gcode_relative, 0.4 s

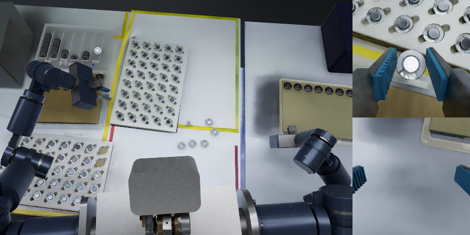R 308 -429 56, 29 0 -96, -2 -100 0, 91. L 546 224 46, 12 -55 -82, -99 -15 -5, 30. Camera -47 -12 1155, 40 -2 -92, -6 -100 0

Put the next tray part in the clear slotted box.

T2 G91 G1 X142.9 Y47.2 Z-5.7 A-5.3 B-0.6 C36.8 S12.2
